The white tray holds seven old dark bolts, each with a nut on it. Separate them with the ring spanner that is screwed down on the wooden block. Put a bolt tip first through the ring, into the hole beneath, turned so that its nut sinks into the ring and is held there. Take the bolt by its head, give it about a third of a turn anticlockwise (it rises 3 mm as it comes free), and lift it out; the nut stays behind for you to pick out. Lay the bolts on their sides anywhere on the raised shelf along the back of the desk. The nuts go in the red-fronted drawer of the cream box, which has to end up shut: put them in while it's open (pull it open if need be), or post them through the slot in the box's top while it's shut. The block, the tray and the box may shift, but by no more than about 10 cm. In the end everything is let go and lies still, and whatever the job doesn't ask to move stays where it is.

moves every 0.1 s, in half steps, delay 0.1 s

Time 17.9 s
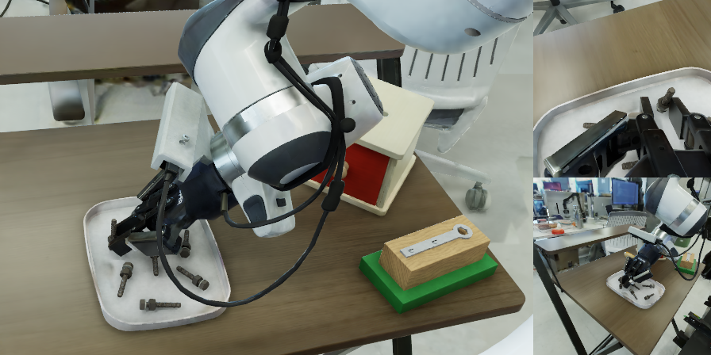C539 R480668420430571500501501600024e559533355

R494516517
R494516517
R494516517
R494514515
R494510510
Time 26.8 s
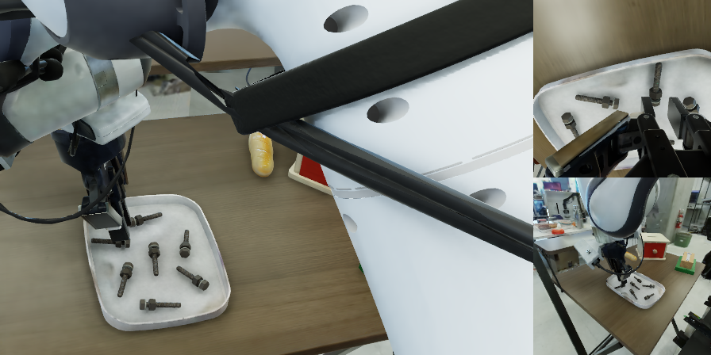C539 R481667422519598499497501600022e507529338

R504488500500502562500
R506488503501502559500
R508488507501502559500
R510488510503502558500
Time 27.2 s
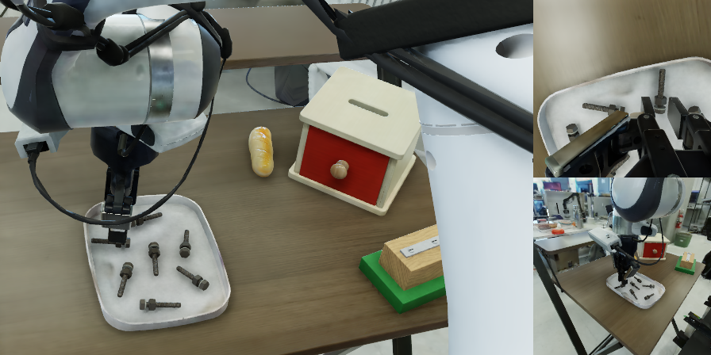C539 R480666421493600497496503600022e519523341

R511490512504504555500
R514492513503504554500
R515494514503506554500
R514496517503506554500
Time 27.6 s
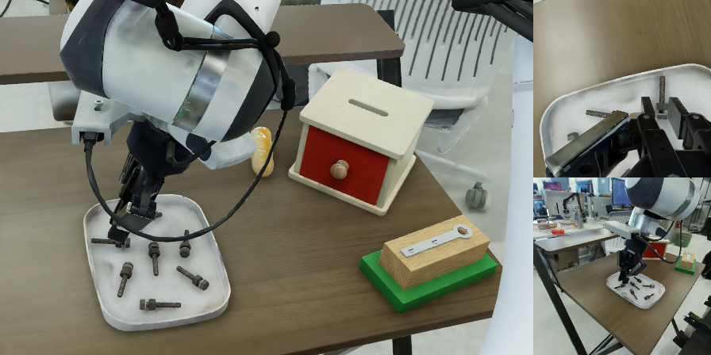C539 R480664420464593496495503600022e534522346

R515502519503506554500
R512512521502506552500
R509516520500506553500
R502522520498506540500
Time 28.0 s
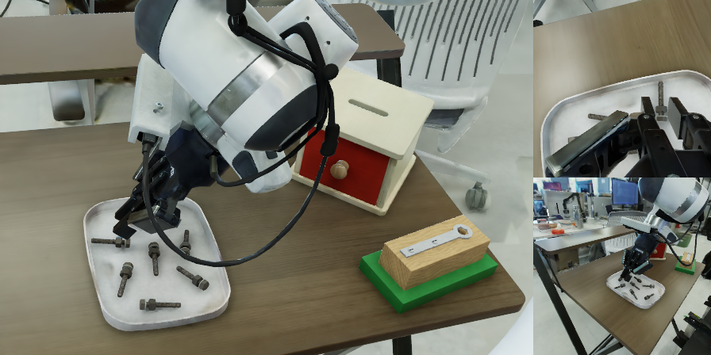C539 R481662419442581496494500600022e549524349

R499524523498508529500
R493526529499508519500
R491518528501508513500
R493514529499508510500
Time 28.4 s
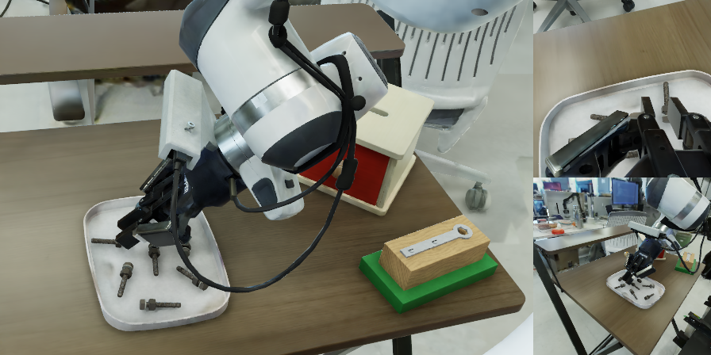C539 R481665418432573496494500600022e557529352

R502510531499508507500
R509510532499508507500
R511510531499508507500
R510512529498508505500
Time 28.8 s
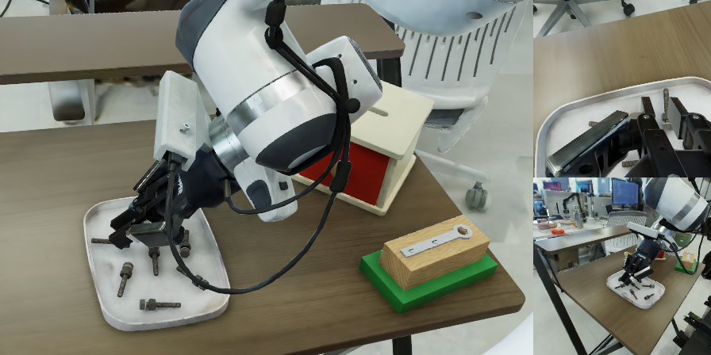C539 R480665419431572496494500600022e557530353

R509512525498508505500
R509510516
R505506509
hold
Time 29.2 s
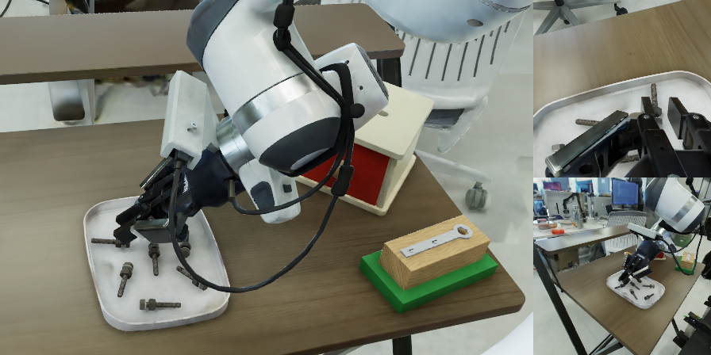C539 R481666422429571498497500600022e558532354

hold
R498496497
R500496496
R500498496
R500498496
R500498496
R500498496
R500498496
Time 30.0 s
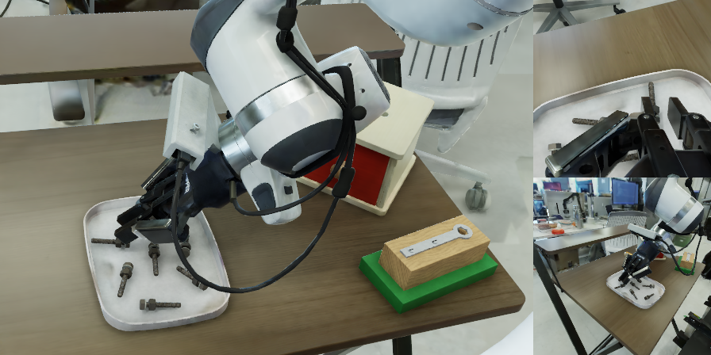C539 R481667423429570498498501600022e558533355

R503498496
R505498497
R505498497
R505500497
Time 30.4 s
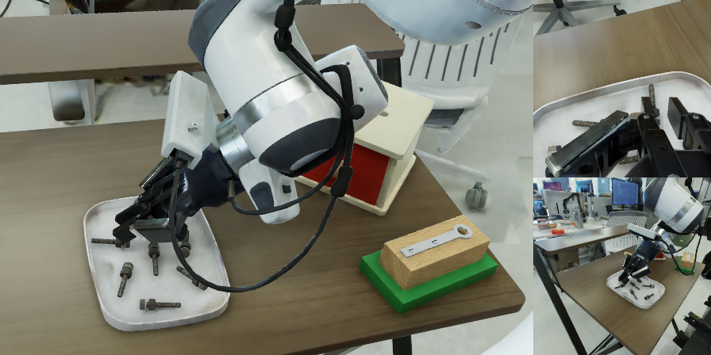C539 R481666423429570498497500600022e558533354

R504500495
hold
hold
hold
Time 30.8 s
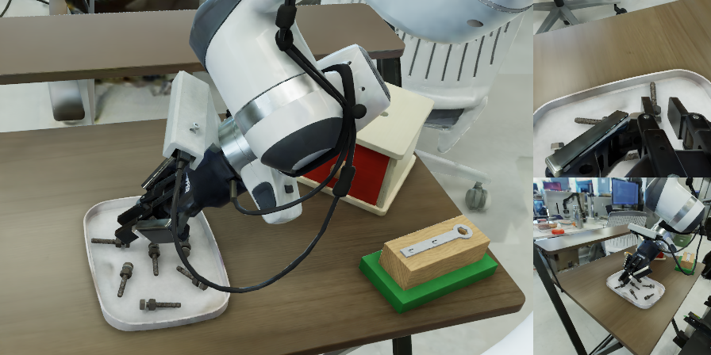C539 R481666422429570498497501600022e558532354

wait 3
R497504502
R494508501
R490512503
R490514503500498500500
R489516504
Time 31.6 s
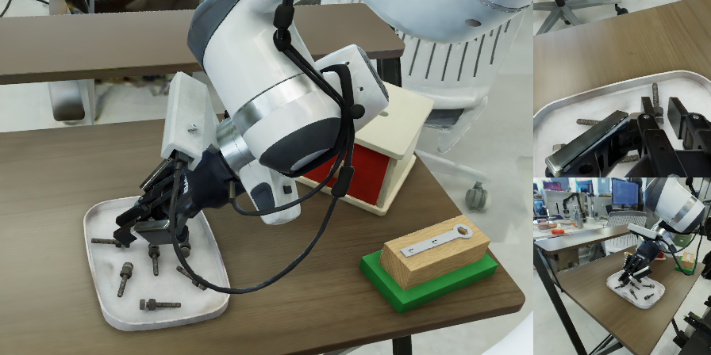C539 R481666421429571497497501600022e558532354

R488520507
R489520509
R492524511
R493526513
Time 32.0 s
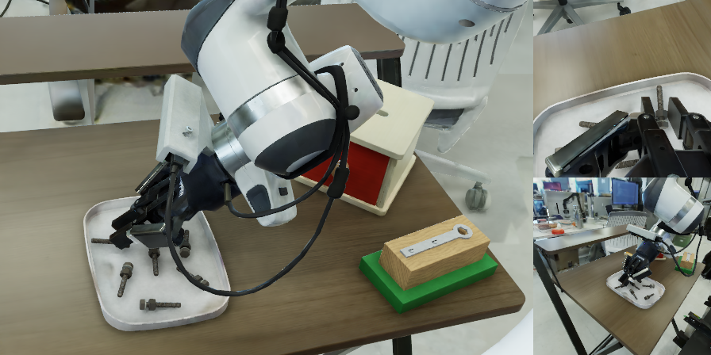C539 R480667421430571496496501600022e557532354

R494526515
R494524517
R494520517
R494518517
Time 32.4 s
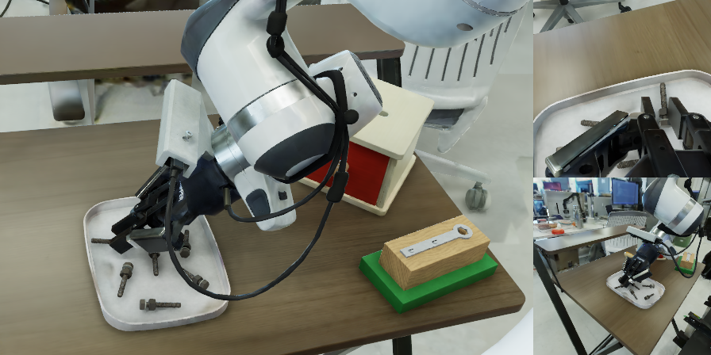C539 R480668420430571496496502600022e557533355

R494518517
R494518517
R494516515
R494514510
